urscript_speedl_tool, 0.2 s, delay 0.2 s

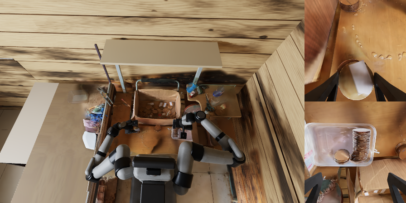R 206 1129 400, -2 100 -1, -100 -2 9, 89. L -141 1254 434, 66 75 2, 5 -2 -100, 48. Camera 1373, -1 88 48, 100 1 0

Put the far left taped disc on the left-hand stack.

speedl(in_tool([0.000, 0.000, 0.000, 0.00, 0.00, 0.00]), a=5) # right
rq_move(2) # right
speedl(in_tool([0.000, 0.000, -0.002, 0.01, 0.00, 0.01]), a=5) # left
rq_move(131) # left
